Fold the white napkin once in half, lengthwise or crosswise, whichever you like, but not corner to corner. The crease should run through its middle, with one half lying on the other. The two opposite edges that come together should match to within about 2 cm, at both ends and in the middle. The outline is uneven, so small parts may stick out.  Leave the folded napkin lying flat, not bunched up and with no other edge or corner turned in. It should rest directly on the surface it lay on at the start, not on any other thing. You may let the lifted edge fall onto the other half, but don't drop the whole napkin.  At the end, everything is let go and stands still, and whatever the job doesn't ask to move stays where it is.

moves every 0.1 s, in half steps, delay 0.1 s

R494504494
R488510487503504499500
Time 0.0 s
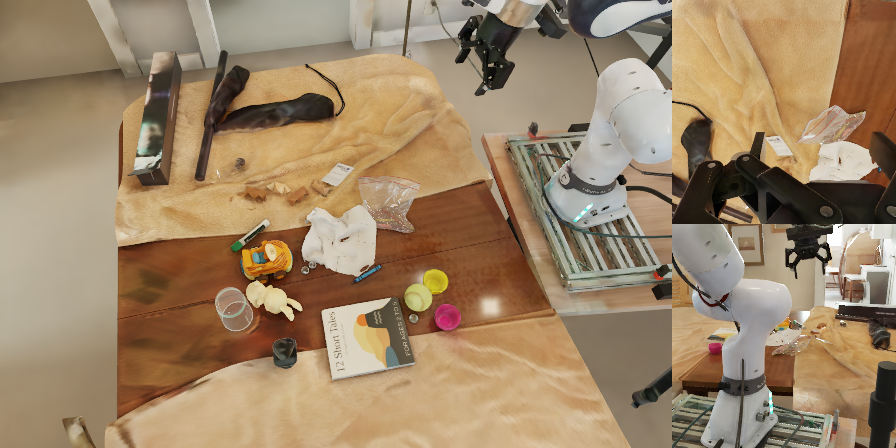C559 R576667442481598509534515407090e707598426

R469524468503508499494
R450536448505514498494
R431552427508520496488
R415566411508522496493
R399576396508526494486
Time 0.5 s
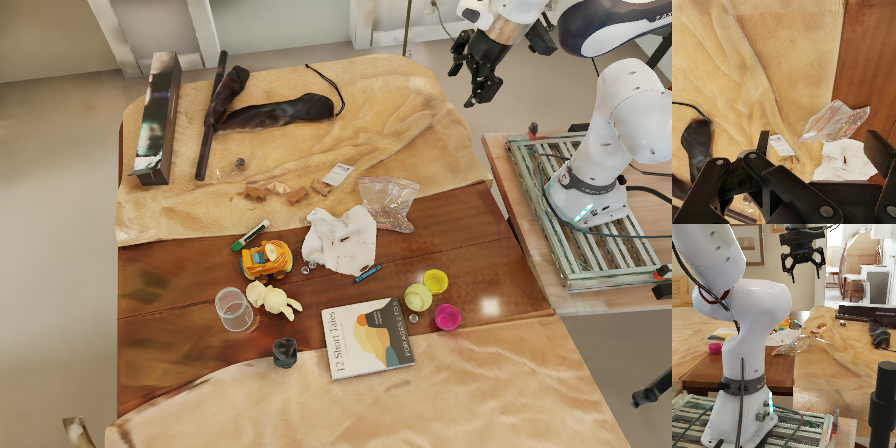C559 R570672436482597514529519406080e701595425

R389580389509530493492
R379584385509532493485
R373588385509532493492
R372592389512532491485
R368594394512532491492
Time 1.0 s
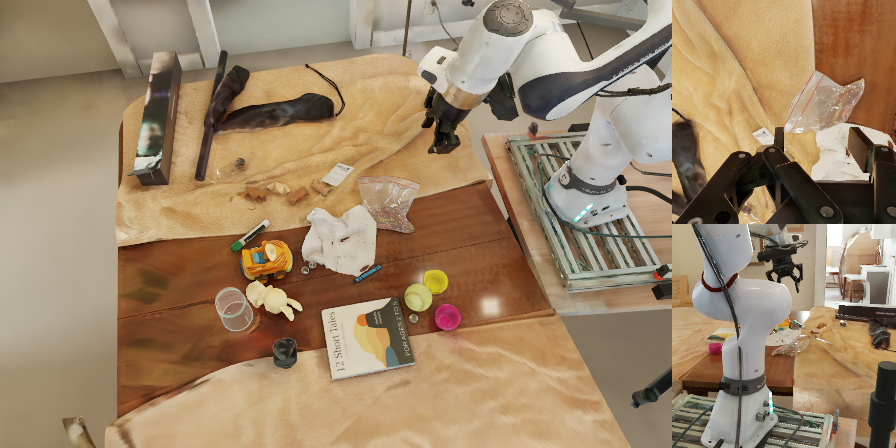C559 R554687415488597522514523404059e675587420

R367596396513534492485
R367600396513534494492
R373604398513534492486
R378606395514534490492
R382608397516536491488
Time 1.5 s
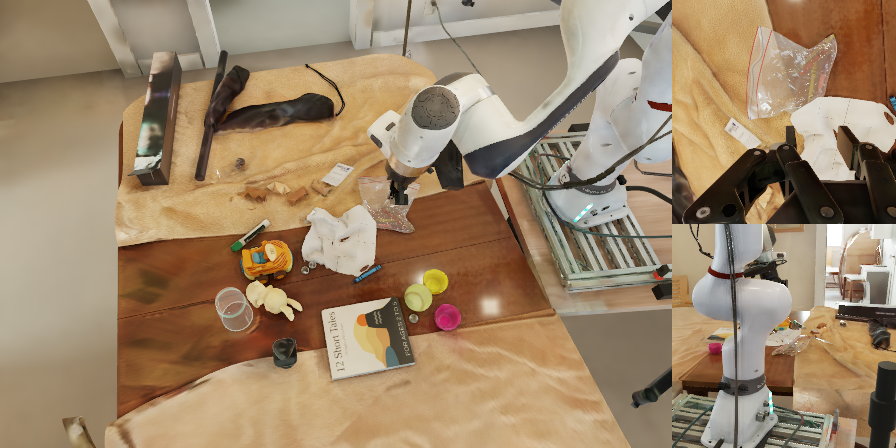C559 R532707394497595530496529405036e636593415

R383608399516536491494
R390610408517534493500
R396608416517532493500
R408602431517528495500
R418594443515526495500
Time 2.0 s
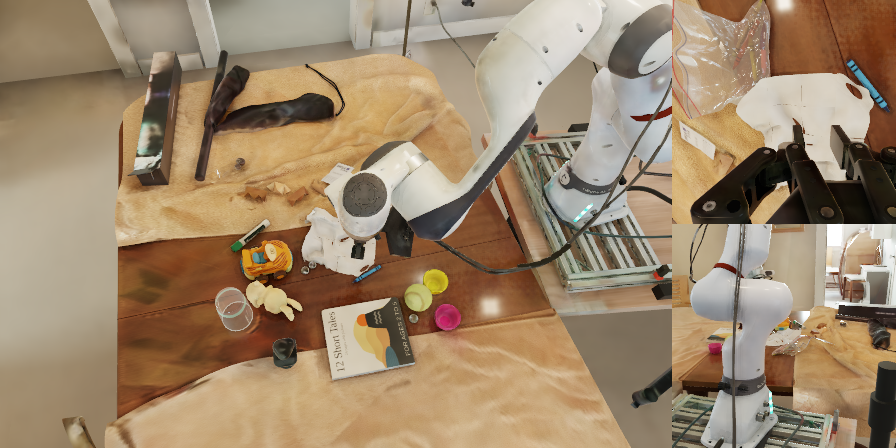C559 R518726378506594535482535408030e609610407

R434576460514522496500
R445562470513518498500
R460538482511514500500
R471520487511510500500
R480504495508508501500
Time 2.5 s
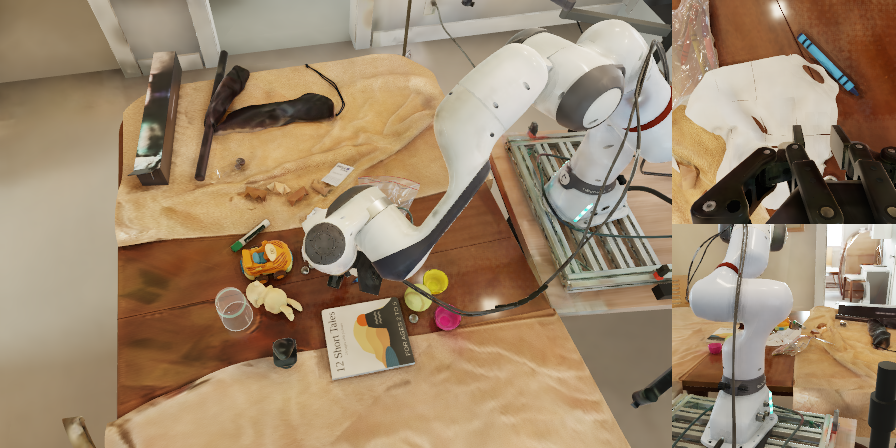C559 R510741370513592537474539412030e597628399

R485494499508506501500
R490490503506504500500
R494488504506504500500
R497490503506504500500
R499492504506504500500
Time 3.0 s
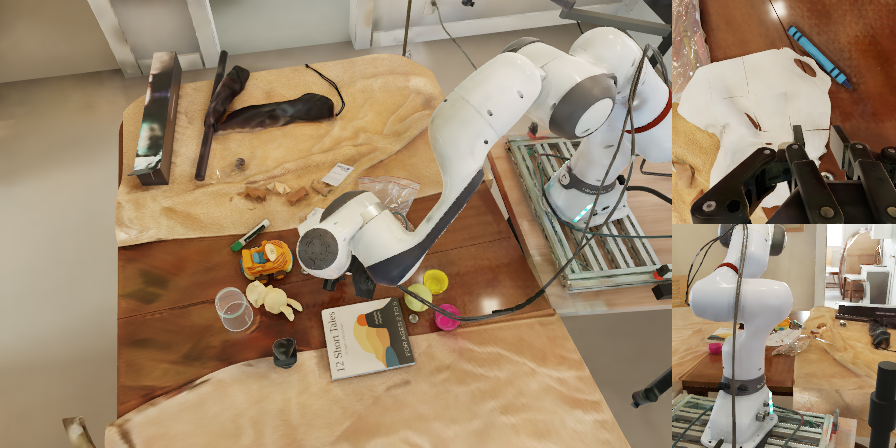C559 R508742370513592538473540412030e595631398

R497494501506502500500
hold
hold
hold
R499500504
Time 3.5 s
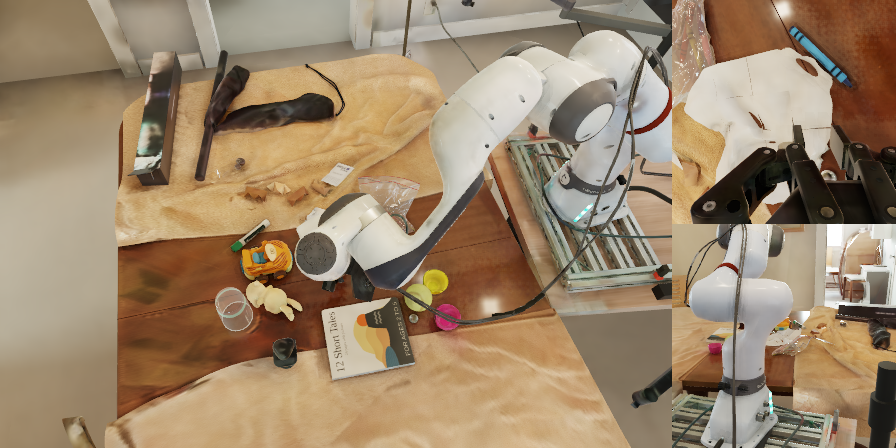C559 R508741369514591540472542414030e595632397

R499500504
hold
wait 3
R502510501
R503520503
R504536506
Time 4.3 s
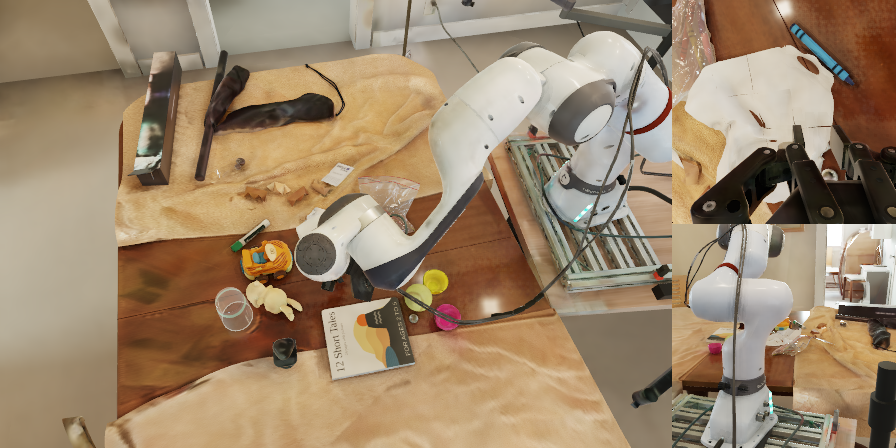C559 R507741370514590541472543414030e595633396

R504550506
R501556504497498501500
R497558501
R498546499
R496534499
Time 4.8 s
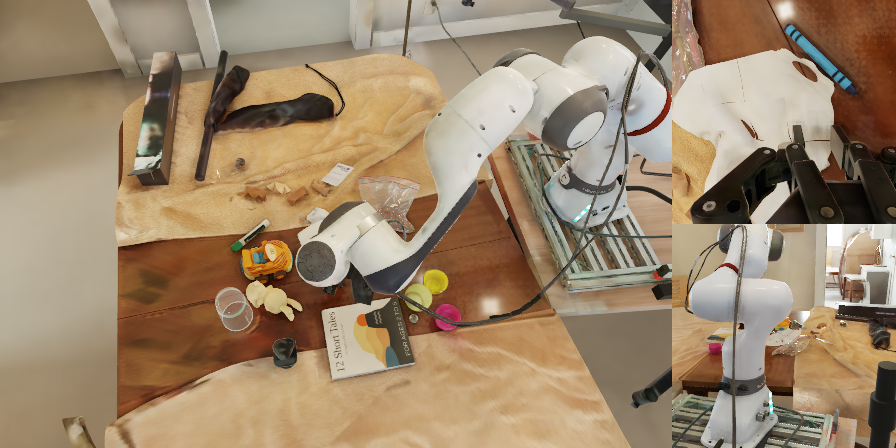C559 R508748371515590541473544414030e594636396

R496526499
R496530499
R496532499
R496532499
R496534499497498503492
R496536499497498503492
R496536499497498503488
R498534499499498504495
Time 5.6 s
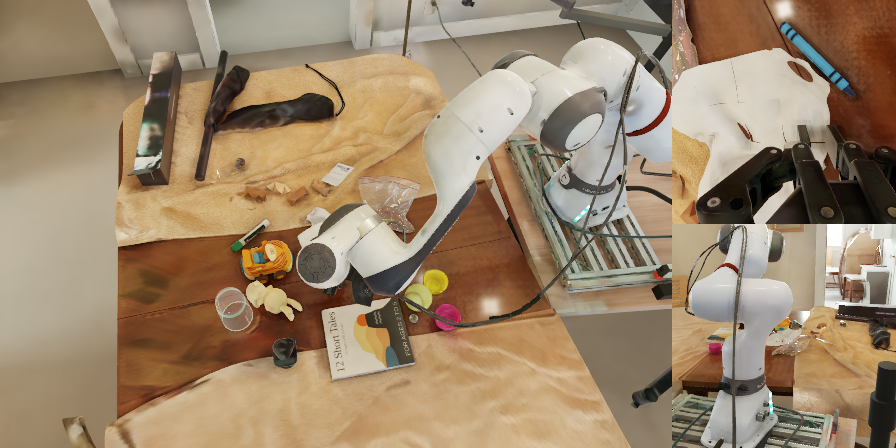C559 R508749371514590541473544414021e593637396

R498532499497498503479
R499532502497498503484
R499532502497498501486
R501528503497500501492
R501528503497500501492
